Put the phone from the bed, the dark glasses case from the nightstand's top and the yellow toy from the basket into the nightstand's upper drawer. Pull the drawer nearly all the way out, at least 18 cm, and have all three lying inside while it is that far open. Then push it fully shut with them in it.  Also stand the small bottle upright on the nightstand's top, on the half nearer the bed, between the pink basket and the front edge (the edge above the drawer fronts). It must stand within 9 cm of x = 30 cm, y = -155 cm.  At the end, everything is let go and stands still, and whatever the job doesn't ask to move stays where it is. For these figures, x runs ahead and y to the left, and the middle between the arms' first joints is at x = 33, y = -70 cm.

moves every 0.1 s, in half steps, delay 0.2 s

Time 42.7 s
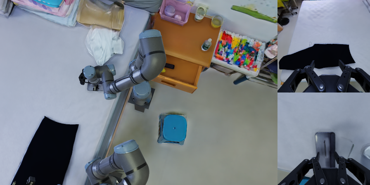C577 R428923362501600500504500600057 L357828198454588516533500594088

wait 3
R500500500500500500530
R500500500500500500530
R503506497500498500530
R504514494500498500530
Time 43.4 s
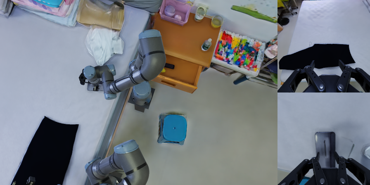C577 R428924362501600500504500600057 L357828198454588516533500594088

R504526494501498502518
R504538494
R503540497
R502540499
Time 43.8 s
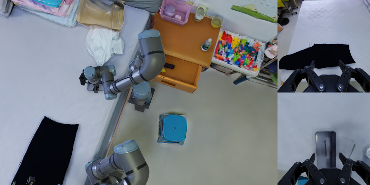C577 R429925361501600500503500600087 L357828198454588516533500594088

R500532500
R500524500
R500516500
R500510500
